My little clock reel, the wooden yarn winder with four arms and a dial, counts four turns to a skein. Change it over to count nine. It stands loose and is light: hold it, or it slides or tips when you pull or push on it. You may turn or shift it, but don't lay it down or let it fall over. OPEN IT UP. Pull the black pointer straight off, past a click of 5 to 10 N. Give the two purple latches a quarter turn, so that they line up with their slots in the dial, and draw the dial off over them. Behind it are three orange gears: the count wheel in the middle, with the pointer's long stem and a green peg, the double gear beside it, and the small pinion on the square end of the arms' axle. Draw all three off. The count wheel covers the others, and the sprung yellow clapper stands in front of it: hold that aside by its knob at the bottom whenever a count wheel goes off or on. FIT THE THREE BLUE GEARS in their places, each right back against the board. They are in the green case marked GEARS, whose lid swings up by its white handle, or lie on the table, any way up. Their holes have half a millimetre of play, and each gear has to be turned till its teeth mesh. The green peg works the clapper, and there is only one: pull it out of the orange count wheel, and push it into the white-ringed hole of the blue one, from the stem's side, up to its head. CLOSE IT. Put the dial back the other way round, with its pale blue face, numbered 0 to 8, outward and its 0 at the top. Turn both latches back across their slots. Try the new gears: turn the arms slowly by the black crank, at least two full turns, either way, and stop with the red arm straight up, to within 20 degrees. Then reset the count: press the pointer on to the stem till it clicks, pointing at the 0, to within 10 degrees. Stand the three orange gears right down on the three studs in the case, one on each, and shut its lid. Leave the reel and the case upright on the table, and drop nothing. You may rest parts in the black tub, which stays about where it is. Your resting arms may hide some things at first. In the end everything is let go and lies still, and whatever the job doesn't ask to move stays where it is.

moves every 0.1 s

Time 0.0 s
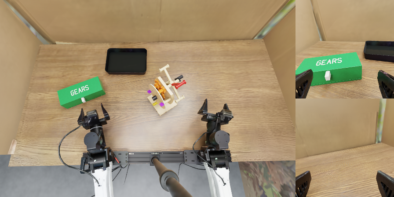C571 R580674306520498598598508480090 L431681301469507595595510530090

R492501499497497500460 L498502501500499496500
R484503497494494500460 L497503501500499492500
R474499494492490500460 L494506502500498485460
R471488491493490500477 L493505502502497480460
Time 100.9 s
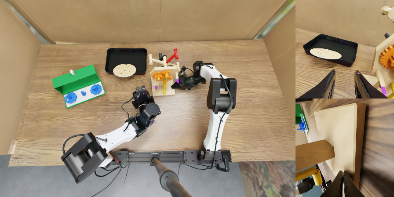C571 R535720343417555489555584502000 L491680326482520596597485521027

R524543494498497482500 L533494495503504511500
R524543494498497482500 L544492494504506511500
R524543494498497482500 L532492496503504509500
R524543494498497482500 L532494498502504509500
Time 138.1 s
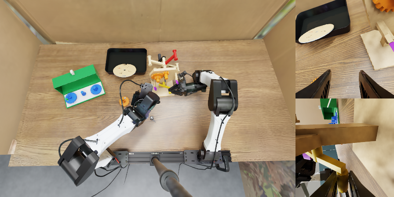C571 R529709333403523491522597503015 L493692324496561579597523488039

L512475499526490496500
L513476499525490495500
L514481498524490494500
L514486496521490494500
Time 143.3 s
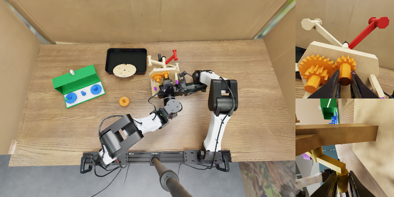C571 R529709333403523491522597503015 L523672337492500600597476508016

L500501500500500501493
L500501500
hold
hold
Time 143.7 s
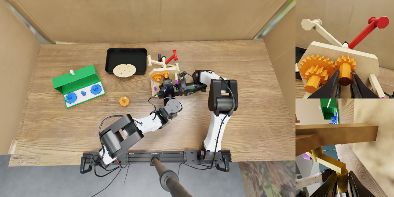C571 R529709333403523491522597503015 L523672337492500600597477508016

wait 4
L500501495
L500502491
L501502483
L500502476
L500502469
L498502466498500502490
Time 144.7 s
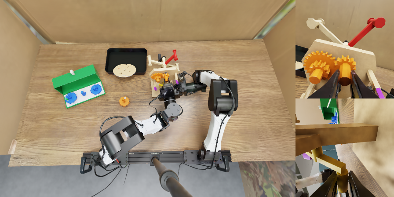C571 R529709333403523491522597503015 L524673334491499600596475509016

L485504466496500508490
L473505467494499512490
L459499475492498514490
L454494479492497513490
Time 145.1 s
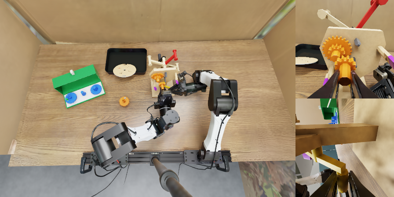C571 R529709333403523491522597503015 L517678324493509599600497508016

L465491485496498506490
L467495489494498505490
L462503491490498509490
L457504493487499508490
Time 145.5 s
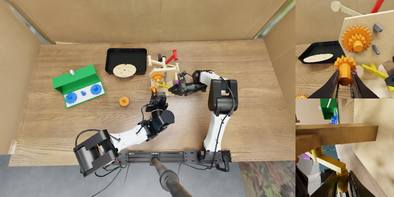C571 R529709333403523491522597503015 L506681320489520597598517508016

L459502495486499505490
L463503496485500502490
L467504497484500501490
L470502499483500499490
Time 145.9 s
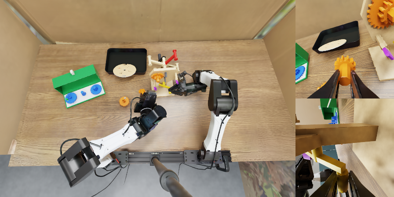C571 R529709333403523491522597503015 L491687319482540590594535503016

L473499502483499497490
L476495505484498494490
L476495505483498493490
L476497505482498492490
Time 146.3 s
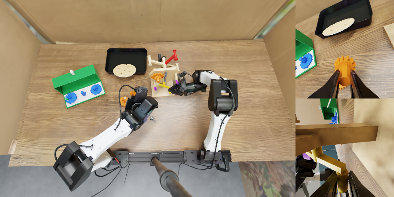C571 R529709333403523491522597503015 L479691319476561575592539497016

L477497505482498492490
L478498505482498491490
L478501506482498491490
L477506506481498491490
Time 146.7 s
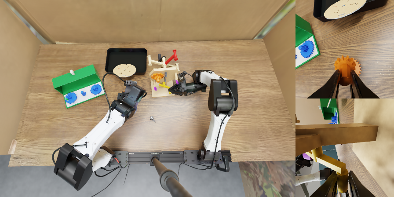C571 R529709333403523491522597503015 L468693321476579557594533495016

L477509506480498491490
L477509506480497490490
L477508507481496489490
L476509507483495488490
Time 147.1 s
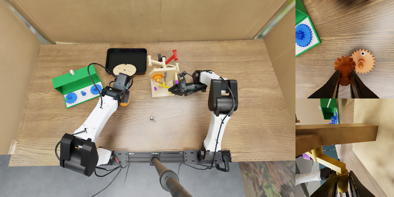C571 R529709333403523491522597503015 L457698322479592532597524495016

L476511506484494487490
L476513505484493486490
L475514505484493486490
L476516504486492486490
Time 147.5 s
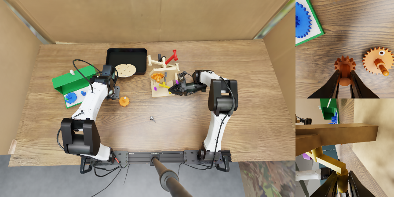C571 R529709333403523491522597503015 L446705323489599509599511503016

L479516503489492487490
L488510502494495490490
L495510502497497493490
L499509502499499496490
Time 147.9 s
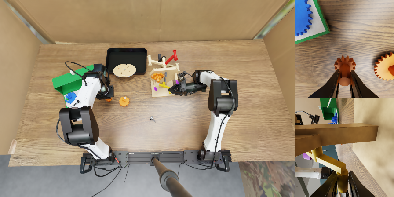C571 R529709333403523491522597503015 L441711323497600499600503509016

L498511501499498497490
L498508501
L499507500
L500508498
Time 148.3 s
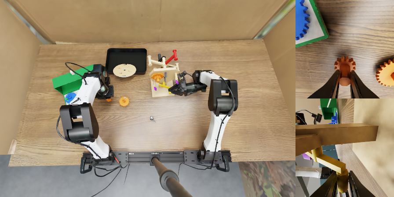C571 R529709333403523491522597503015 L441714325500600499600500510016

L500510496
L500511493
L500511492
L500511492
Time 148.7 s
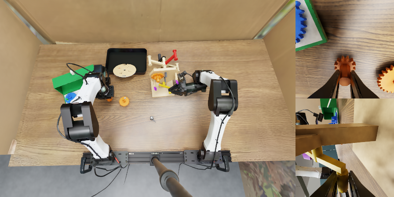C571 R529709333403523491522597503015 L441716325500600499600500510016

L500510492
L500508492
L500505492
L500504492
